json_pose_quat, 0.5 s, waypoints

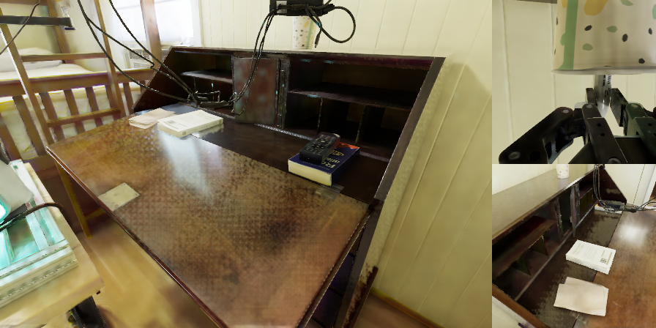R 851 -202 386, 92 32 -24, -33 95 2, 17. Camera 67 -669 284, 65 60 -47, 68 -73 0
{"arm": {"position": [0.851, -0.202, 0.386], "rotation": [0.608, -0.123, 0.777, 0.110], "gripper": 0.017}}

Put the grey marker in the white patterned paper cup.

{"arm": {"position": [0.848, -0.210, 0.380], "rotation": [0.615, -0.120, 0.773, 0.094], "gripper": 0.000}}
